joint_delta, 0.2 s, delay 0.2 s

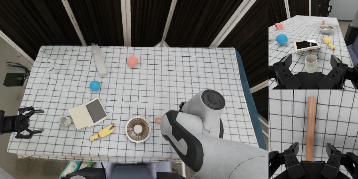R joints -39 -12 45 -164 17 155 31, 357 -241 100, 1 -2 -100, -100 -7 -1, 61. L joints 18 34 42 -127 -54 75 129, 308 440 121, 24 -92 -32, -97 -25 -1, 85. Camera 204 -8 830, 38 2 -92, 6 -100 1

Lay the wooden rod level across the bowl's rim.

R483527497519489498508499 L500502498502500500499499
